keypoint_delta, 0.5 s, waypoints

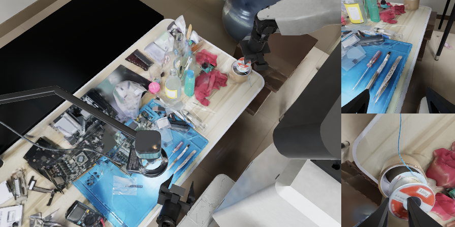R 314 827 628, 1 100 0, -99 1 -10, 22. L 38 865 158, 34 35 87, 93 0 -36, 68. Camera 941, 0 90 43, 100 0 0

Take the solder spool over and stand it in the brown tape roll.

R507518516477500499521499505 L501500500504499498496500502
